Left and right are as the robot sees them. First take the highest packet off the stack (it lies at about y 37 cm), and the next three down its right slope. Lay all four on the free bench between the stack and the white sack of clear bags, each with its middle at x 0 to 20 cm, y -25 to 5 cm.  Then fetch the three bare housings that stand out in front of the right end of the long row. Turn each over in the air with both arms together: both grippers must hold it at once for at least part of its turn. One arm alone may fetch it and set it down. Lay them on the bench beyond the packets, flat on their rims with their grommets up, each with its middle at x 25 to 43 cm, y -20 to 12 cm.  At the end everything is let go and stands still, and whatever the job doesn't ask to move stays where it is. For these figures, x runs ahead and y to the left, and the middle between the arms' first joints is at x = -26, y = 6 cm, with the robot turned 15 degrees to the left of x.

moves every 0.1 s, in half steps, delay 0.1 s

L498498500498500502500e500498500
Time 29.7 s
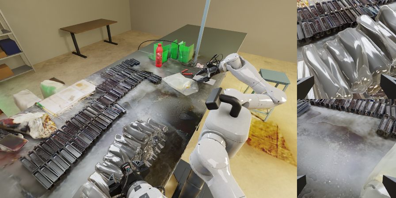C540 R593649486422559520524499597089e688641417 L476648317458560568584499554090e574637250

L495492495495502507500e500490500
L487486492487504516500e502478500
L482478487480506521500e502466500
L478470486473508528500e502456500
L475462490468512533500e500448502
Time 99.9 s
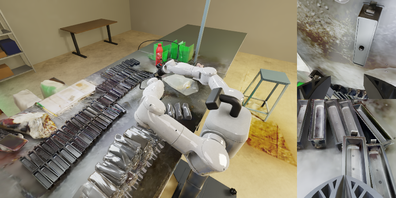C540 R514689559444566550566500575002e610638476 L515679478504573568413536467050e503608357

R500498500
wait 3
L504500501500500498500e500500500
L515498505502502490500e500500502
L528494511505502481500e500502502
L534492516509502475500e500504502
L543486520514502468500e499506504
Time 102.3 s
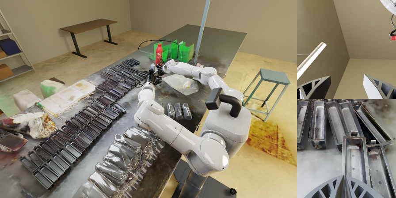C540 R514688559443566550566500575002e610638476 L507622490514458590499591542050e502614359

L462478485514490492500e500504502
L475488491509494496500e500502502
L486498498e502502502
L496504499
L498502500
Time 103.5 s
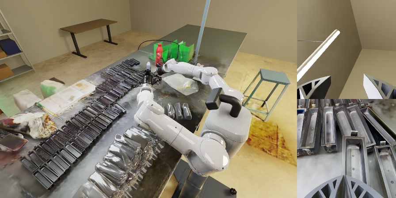C540 R510682552435564542565518574002e613637477 L502619488508452587500587549050e503615360

R457400423464494540498e530492501
R459378411462490544498e535490500
R464358404461486546498e536490500
R475346400464482544498e537490498
R488338396466478543498e537492498
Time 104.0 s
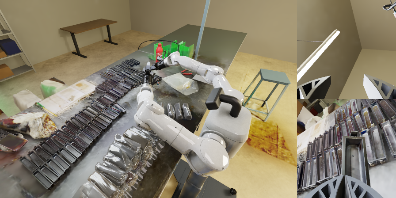C540 R500651529411544514542564564002e621635477 L502619488508452587500587549050e503615360

R505336395468476541498e537494497
R516344401473476538498e535494496
R524360411478478533498e531494495
R528386424483480525498e525496496
R525414441489484518498e519498497
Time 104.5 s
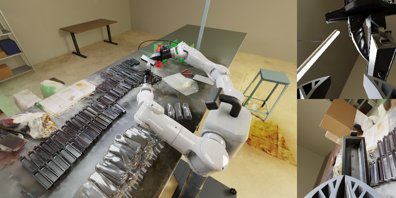C540 R504614505402514488506586550002e629634476 L502619488508452587500587549050e503615360

R517450464494490511498e511498498
R507480485e506500499
R501496494
hold
hold
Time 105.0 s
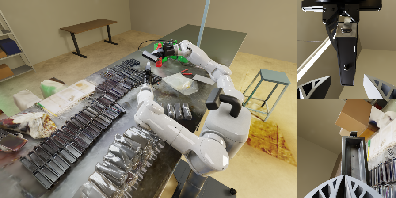C540 R506608501402509484500588548002e631633476 L502619488508452587500587549050e503615360

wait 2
L501496508
L501492516
L504490521
L504488521
L504488521e519494520
L504488521e520492522
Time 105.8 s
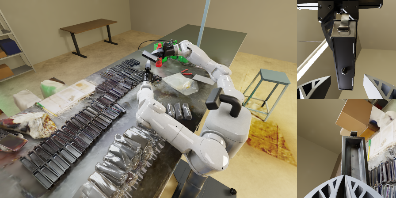C540 R506608501402509483500588548002e631633476 L502617493507452587500588548050e505615363

L508488522
L506488521
L504488523
L506486525
L505490515
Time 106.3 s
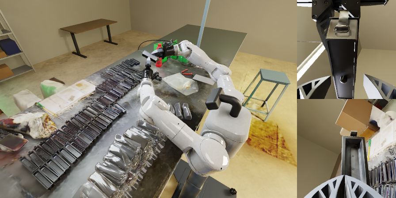C540 R506608501402509483500588548002e631633476 L502613499508452587499588548050e509615368

L504492511
L503492515e516496515
L504492513e518496515
L508494510
L503496505500500500460
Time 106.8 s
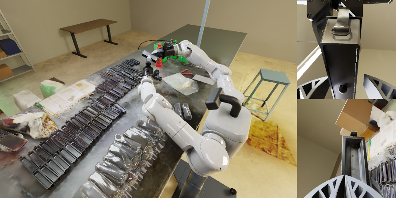C540 R506608501402509483500588548002e631633476 L503612502508452587500587548050e512616371

L502500502500500498460
L500500500500500498464
L502500500500500500474
L502500500500500500474
L502502500500500500474
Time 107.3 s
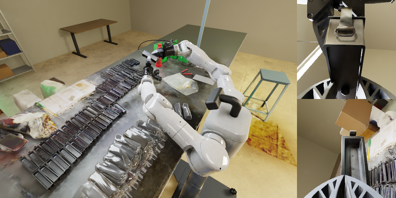C540 R506608501402509483500588548002e631634475 L503611502507452587500587548027e512614370

R500498500491500515498 L500498498490500512490
R500498500481500527498 L496496497481502527490
R502502500478500533498 L496498497475502536490
R502502500478500533498 L497496495475500536490
R502502500476500532498 L497496495475500536490
R502502500476500530498 L497498495475500536490
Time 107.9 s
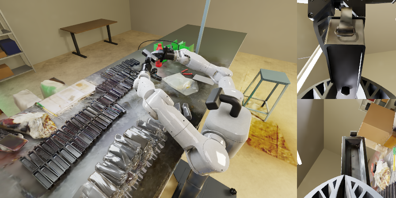C540 R505606501404478485474591531002e634638475 L502609501518472594475592532027e513605367

R502502500478500531498 L496498497475500536490
R502502502478500533498 L496496497475500536490
R500502502476500532498 L496496497475500536490
R500502502476502532498 L494496497475500536490
R502502502478502533498 L496496499475500536490
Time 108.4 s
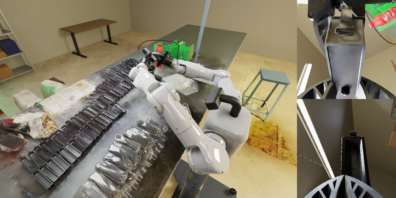C540 R506606501415448493447584512002e632643475 L502608501523498597448585514027e518596365

R502502502478500533498 L496496499475500536490
R499502504476500532498 L496496499477498537490
R499502504476500532498 L494496499477498537490
R500502502486500520514 L494498499486500522490
R500502502497500506514e490516498 L494500499495498507490
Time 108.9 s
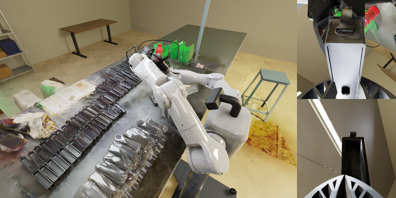C540 R506605501432427504427568498005e626649475 L502606501520522595427569500027e524592366

R500502502500502500510 L496502499
R498506502
R496506499
R496506499
R498504500
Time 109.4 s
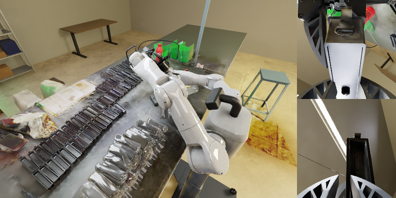C540 R507605501432426505426568499015e625651475 L502607501519523595427569498027e524592366

R498504502 L497492491
L496486487
L495484485e487492483
R500502500506500491500 L494486487e487494483
R500500500511500484500 L496484487
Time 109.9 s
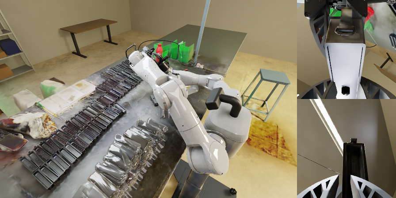C540 R506607501430429504429570499015e626650475 L501604499519523595427568498027e524590364

R504494501513500484500e523498498 L496488489
R504496501511500486500e517502497 L500488490
R504496503508500487500 L499490492
R504496501510500490500 L499490492
R504494501510500492500 L499490492
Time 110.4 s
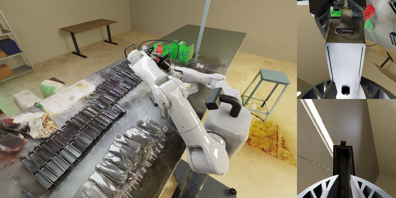C540 R506607500421439497439579506015e630649474 L500602496519523595427568498027e523588362

R504494503508502491500 L499490492
R503494505506502491500 L499492492
R504496501506500491500 L499494494
R502496500505500495500 L501494496
R502496500505500495500 L501494496
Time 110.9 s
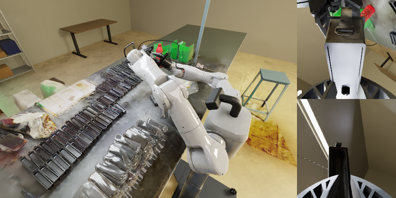C540 R506607501417445494445583510015e632647474 L500601495519523595427568498027e523587360

R502496500505500493500 L501494494
R504496503507502493500e506506499 L499494494
R504496503507502493500e504506499 L499494494
R502496500505500495500 L499494494
R502496500505500495500 L499494494
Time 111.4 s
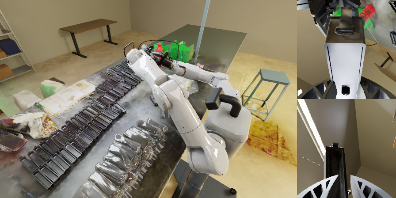C540 R505607500413451491450586514015e633647474 L499599494519523595427568498027e523586359

R504496503505500493500 L499494494
R504494503505500493500 L501494496
R503494505505502495500 L501494496
R503494505 L501496496
R504494503 L498496498
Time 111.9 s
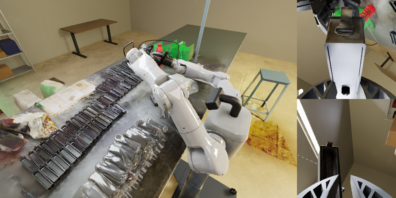C540 R505607501411456490455588517015e634646474 L499598493519523595427568498027e523586359

R502494500
R502494500
R502496500
hold
hold
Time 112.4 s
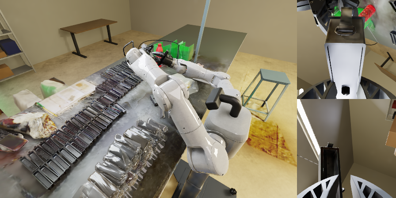C540 R506607501411456490455588518015e634646474 L499598493519523595427568498027e523586359

R498504500503500496500e498498500
R489522502508502491500e496498501
R481546507515504484500e491498503
R472576511521504473500e487496504
R466598518526506466500e483494503
R468616529533510461500e481494505
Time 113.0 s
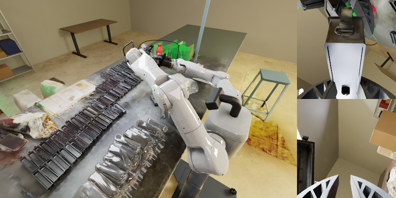C540 R501620503404475488472590534015e632645475 L499598493519523595427569498027e523586359

R473634540537510454500e479492504
R484644554540512448500e477488506
R497648571542514445500e477486504
R515648584543514443500e477486504
R533640597543516443500e477484504
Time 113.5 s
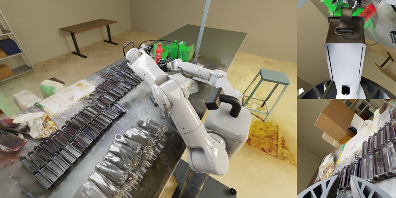C540 R499657518403525499518572567015e627642476 L499598493519523595427569498027e523586359

R552624609543518441500e479484504
R567604614543518443500e481482503
R577580613542518449500e483482503
R582562608537518452500e486484501
R578542595532516457500e486486501
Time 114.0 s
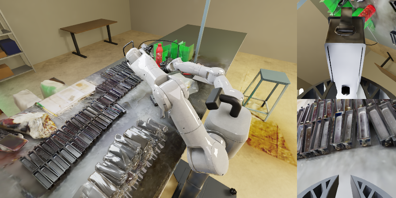C540 R517682547428562531555524580015e623638477 L499598493519523595427569498027e523586359

R569522579527512464500e487486502
R555512559519510473500e490490500
R532506534511506486500e494494501
R510504512505502495500e496498499
hold
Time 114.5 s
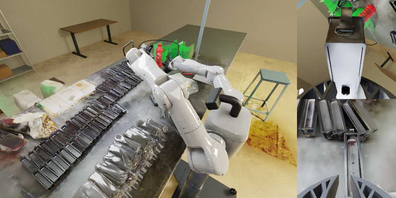C540 R529684560444569546564500577015e621635477 L499598493519523595427569498027e523586359

hold
R498504498
R498504498
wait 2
L500522502495500503490e497504504
L499578506481498507490e494514511
L498654510463496512490e488528522
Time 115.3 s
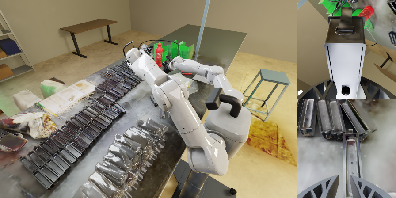C540 R528684560444569546564500577015e621635477 L498604493517528594425566494027e522588360

L505716505450498517490e486542532
L510752490441498522490e483552538
L511758473438500529490e483558540
L513744460439502534490e485564540
L514716454447506535490e489564537
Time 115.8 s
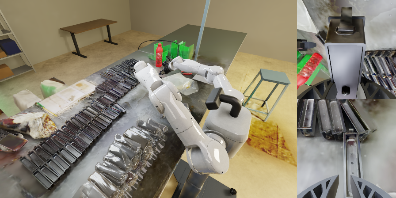C540 R528685560444569546564500577015e621635477 L497662488501573568412533465027e519599367

L514678454456508533490e492560531
L511638459464508530490e495554526
L511596472475506524490e496542520
L511556484485504514490e498526512
L509524494495502505490e499510504
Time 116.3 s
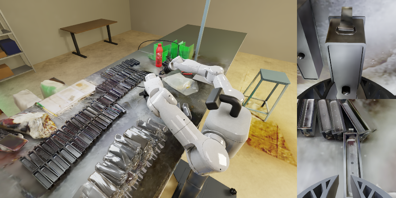C540 R528685560444569546564500577015e621635477 L498693479483587546406501465027e517610373

L504506499
hold
hold
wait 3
R493508505 L500512500
R488516510 L500524500
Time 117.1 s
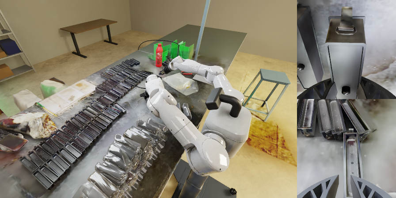C540 R528685560444569546564500577015e620636477 L498694479483587546406500465027e517611374

R485520514 L502530498
R487520516 L502528498
R487520516 L500520498
R487522514 L498516498
R485522514 L500510500498500500516
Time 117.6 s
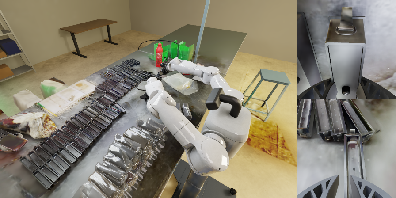C540 R524690564444569546563500577015e612637476 L498699479483587546406500465027e517613374

R485520514502500500500 L500506500498500500516
R487520516 L500504500500502500514
R487522516 L500504498
R487518514 L502494490
R490514510 L504482487
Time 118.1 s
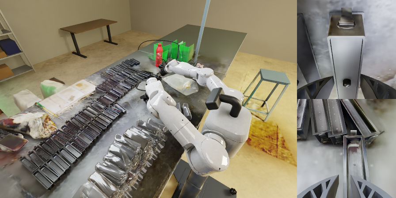C540 R520695567443568546563500577015e604640475 L499699479483588545406500466041e517613374

R497508508 L501482492
R499506506 L503480494
R497506506 L506478491
R497504504 L505480495
R500502502500500500485 L503480494
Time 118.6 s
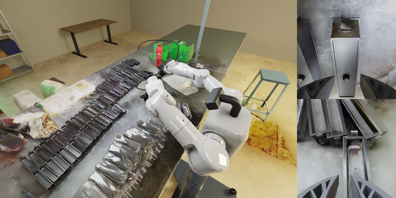C540 R518697568444568547563500577015e599641474 L499694476483587545406500465041e515609371

R502500500500500500485 L506478491e488490486
R502500500500500500495 L503482494e488496488
L505482497508498491509
L505482495513498486509
L503480496513498486505
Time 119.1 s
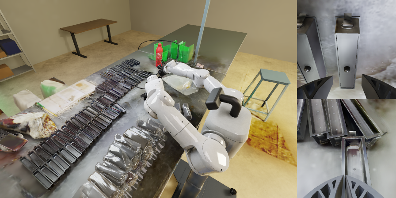C540 R518697568443568547563500577003e599641474 L500690475487586549407506464049e512607367

R504488499 L501474496515500486500
R505476497 L505470497517500483500
R502478498 L499480496510498488500
R500474498 L503480496512498488500
R503470496 L509474497517498483500
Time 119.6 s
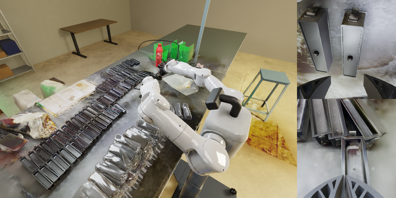C540 R519694567444569546563499577003e602639475 L501685474496581559409521465050e506606359

R500474500 L501480496512498488500
R500474500 L501478496512498488500
R500470498 L509474497517500483500
R500474500 L503482496512500488500
R498486502 L500494498
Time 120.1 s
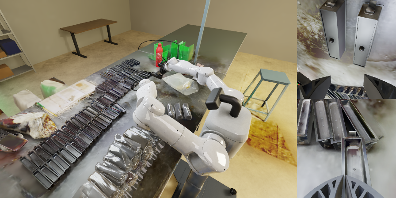C540 R520689566444569546563500578003e605637476 L501679473503573568413535466050e502606353

R500494502 L506498501
R500492502 L504498501
R500492502
R497492504
R498496502
